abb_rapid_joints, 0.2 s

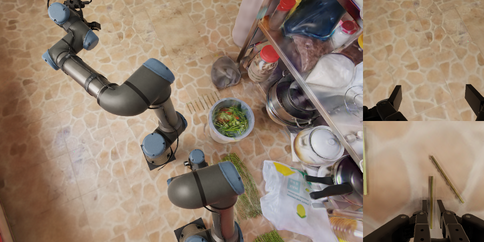R joints -7 -126 -138 -7 90 180, 179 122 22, 0 0 -100, -99 14 0, 16. L joints 26 -100 -90 -58 69 40, -77 930 490, 17 47 -87, 94 -33 0, 87. Camera 43 9 1406, 12 28 -95, 91 -41 0
T_ROB_R: MoveAbsJ [-7.1,-125.5,-138.3,-6.6,90.0,180.3], vmax, fine, tool0;
T_ROB_R: g_MoveTo 15.9;
T_ROB_L: MoveAbsJ [25.9,-100.2,-89.9,-57.8,69.4,39.9], vmax, fine, tool0;
T_ROB_L: g_MoveTo 87.2;

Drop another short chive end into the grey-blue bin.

T_ROB_R: MoveAbsJ [-7.0,-126.5,-138.2,-5.7,89.9,180.4], vmax, fine, tool0;
T_ROB_R: g_MoveTo 15.6;
